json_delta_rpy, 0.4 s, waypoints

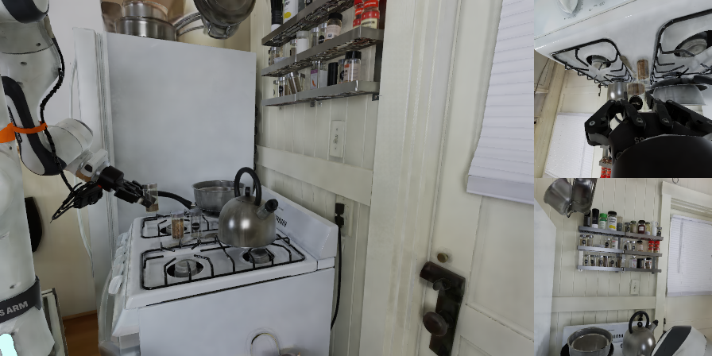R 353 265 140, 70 -48 -54, 56 83 -2, 43. Camera 67 -654 390, 63 75 -18, 77 -64 2

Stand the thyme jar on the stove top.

{"arm": {"position": {"x": 13.7, "y": 5.5, "z": -66.2}, "rotation": {"roll": 2.3, "pitch": 1.8, "yaw": -1.1}, "grip": 0.04}}
